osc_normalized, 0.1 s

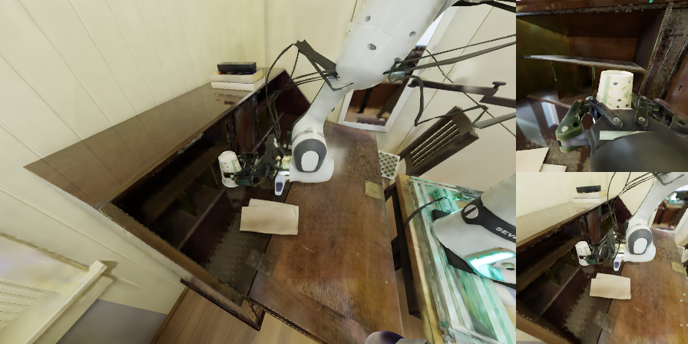R 714 82 77, 95 30 -7, 30 -95 8, 75. Camera 413 412 454, 35 -64 -69, -90 -44 -5

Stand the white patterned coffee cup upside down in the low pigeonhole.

[0.001, 0.002, 0.002, -0.004, -0.003, -0.004, -0.71]
